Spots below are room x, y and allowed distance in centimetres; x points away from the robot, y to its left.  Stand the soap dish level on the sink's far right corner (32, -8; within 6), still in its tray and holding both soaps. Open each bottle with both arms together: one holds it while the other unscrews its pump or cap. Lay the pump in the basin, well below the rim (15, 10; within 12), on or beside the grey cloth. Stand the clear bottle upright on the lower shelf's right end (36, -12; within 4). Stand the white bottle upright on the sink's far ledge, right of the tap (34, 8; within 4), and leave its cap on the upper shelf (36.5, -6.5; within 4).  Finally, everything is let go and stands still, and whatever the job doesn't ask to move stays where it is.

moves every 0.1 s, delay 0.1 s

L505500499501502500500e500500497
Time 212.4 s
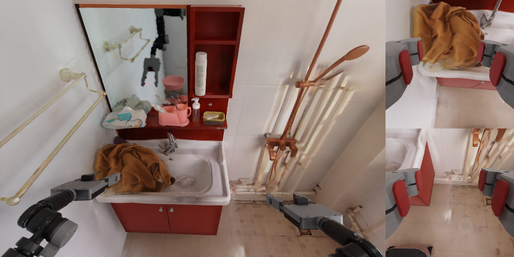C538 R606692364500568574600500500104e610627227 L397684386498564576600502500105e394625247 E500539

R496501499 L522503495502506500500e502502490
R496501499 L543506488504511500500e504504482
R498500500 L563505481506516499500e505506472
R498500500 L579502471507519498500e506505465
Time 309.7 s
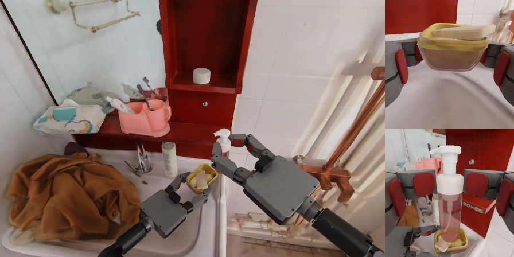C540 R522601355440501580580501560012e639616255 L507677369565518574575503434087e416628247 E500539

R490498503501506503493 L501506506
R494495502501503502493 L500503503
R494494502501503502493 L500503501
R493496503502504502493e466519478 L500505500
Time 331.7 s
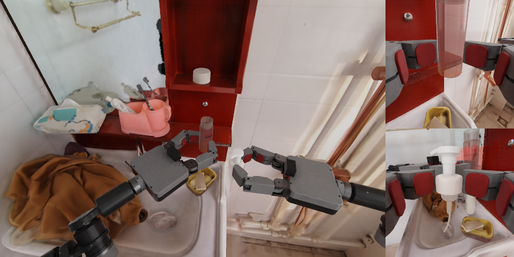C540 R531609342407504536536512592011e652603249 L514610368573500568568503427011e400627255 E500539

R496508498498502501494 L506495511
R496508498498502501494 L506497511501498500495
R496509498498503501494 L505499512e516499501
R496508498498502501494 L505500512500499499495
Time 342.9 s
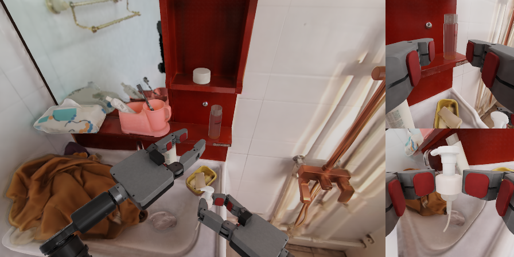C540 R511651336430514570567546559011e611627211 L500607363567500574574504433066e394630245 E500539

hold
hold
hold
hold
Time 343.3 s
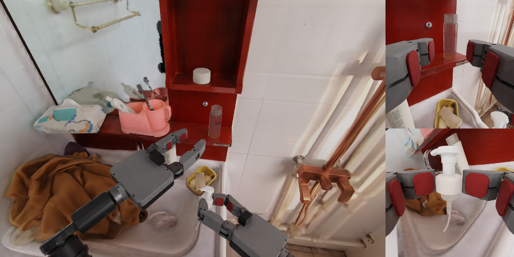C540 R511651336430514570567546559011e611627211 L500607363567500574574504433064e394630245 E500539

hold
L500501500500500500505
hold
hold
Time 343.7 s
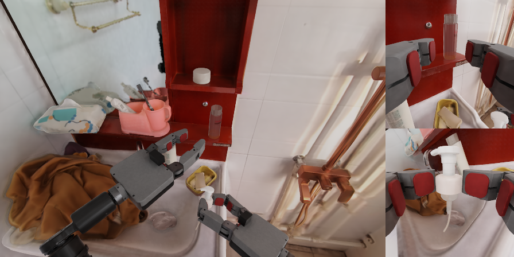C540 R511651336430514570567546559011e611627211 L500606363567500574574504433062e394630245 E500539

L500500500500500500506
hold
hold
L500500500500500500505
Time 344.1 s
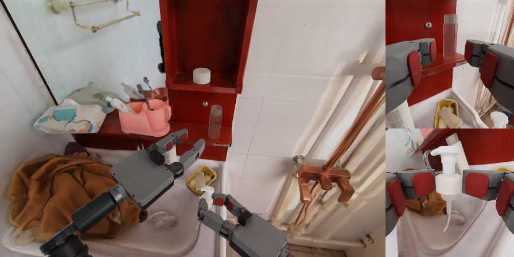C540 R511651336430514570567546559011e611627211 L500606363567500574574504433063e394630245 E500539

hold
hold
hold
hold
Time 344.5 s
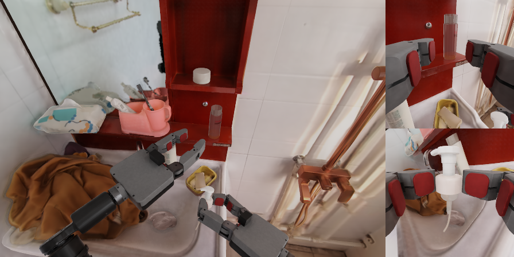C540 R511651336430514570567546559011e611627211 L500606363567500574574504433065e394630245 E500539

hold
hold
L500500500500500500505
hold
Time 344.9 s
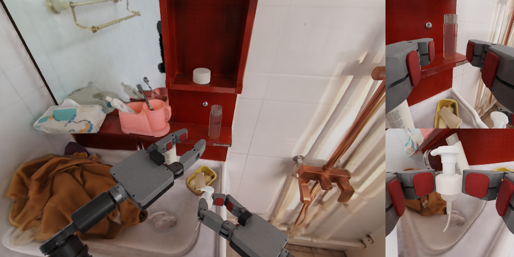C540 R511651336430514570567546559011e611627211 L500606363567500574574504433065e394630245 E500539

hold
L500501500500500500506
hold
hold
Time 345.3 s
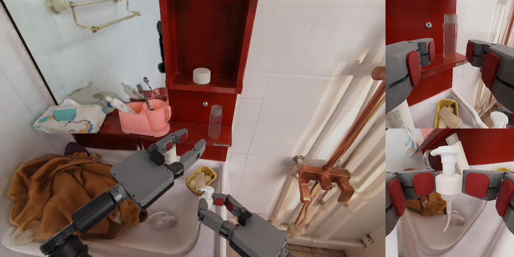C540 R511651336430514570567546559011e611627211 L500606363567500574574504433063e394630245 E500539

L500500500500500500505
hold
hold
hold
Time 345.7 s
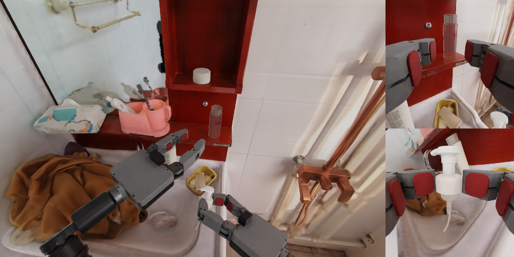C540 R511651336430514570567546559011e611627211 L500606363567500574574504433063e394630245 E500539

hold
hold
hold
hold
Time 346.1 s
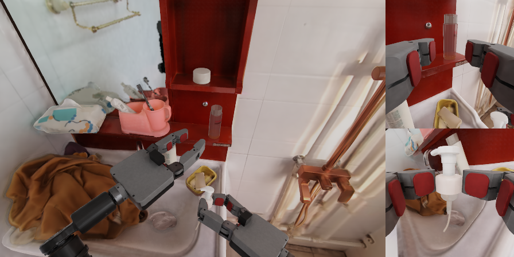C540 R511651336430514570567546559011e611627211 L500606363567500574574504433064e394630245 E500539

hold
hold
L500500500500500500506
hold
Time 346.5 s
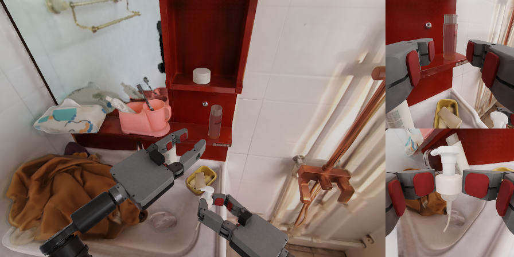C540 R511651336430514570567546559011e611627211 L500606363567500574574504433066e394630245 E500539

hold
L500501500500500500505
hold
hold
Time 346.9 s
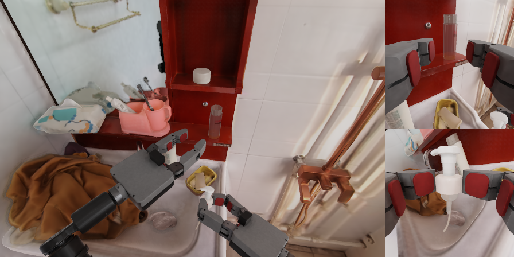C540 R511651336430514570567546559011e611627211 L501606363567500574574504433063e394630245 E500539

hold
hold
hold
hold
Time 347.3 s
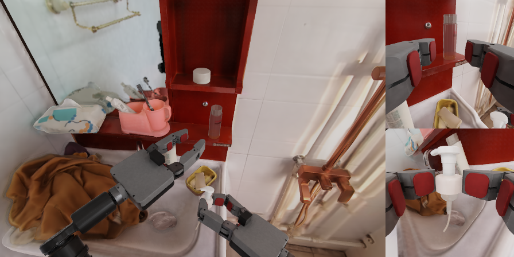C540 R511651336430514570567546559011e611627211 L501606363567500574574504433062e394630245 E500539

L500500500500500500505
hold
hold
L500500500500500500505
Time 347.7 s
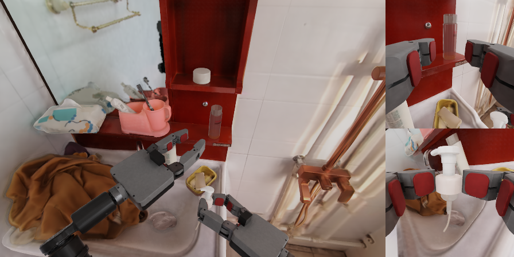C540 R511651336430514570567546559011e611627211 L501606363567500574574504433064e394630245 E500539

hold
hold
L500500500500500500506
hold
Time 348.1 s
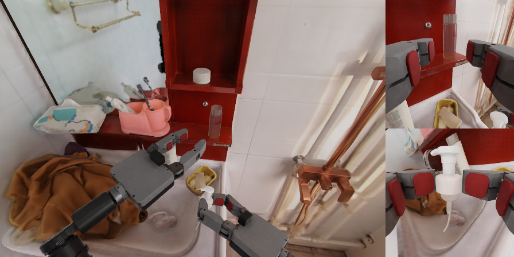C540 R511651336430514570567546559011e611627211 L501606363567500574574504433066e394630245 E500539

B501503506
L500500500500500500505 B502506511
B503510516
B503512519
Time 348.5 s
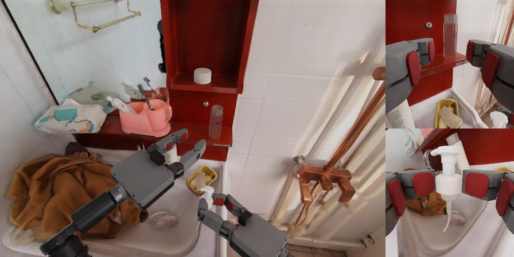C540 R510651336429514569567546559011e611627211 L500606363567500574574504433064e394630244 E500539

B503513520
B504513521
B504513521
B504512521
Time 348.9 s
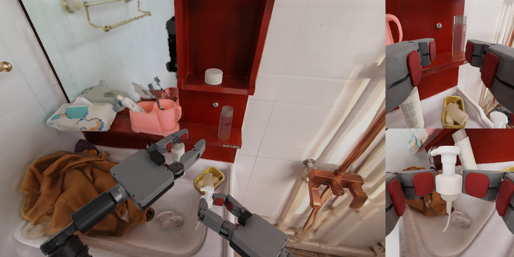C539 R511649338429514569567546559011e612626214 L500605365567500574574504433062e395628246 E500539

L500500500500500500505 B504512521
B503512521
B504513521
L499500500500500500505 B504513520
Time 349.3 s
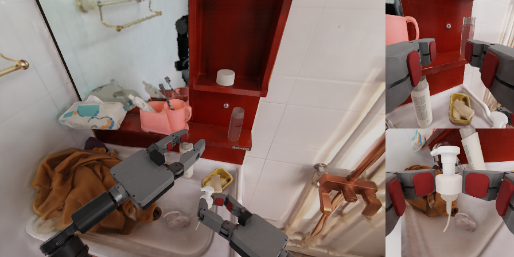C539 R512647334430514570567546558011e611623208 L502602361568500574573504432064e395626244 E500539

B504513521
B504513521
L500500500500500500506 B503513521
B503513521
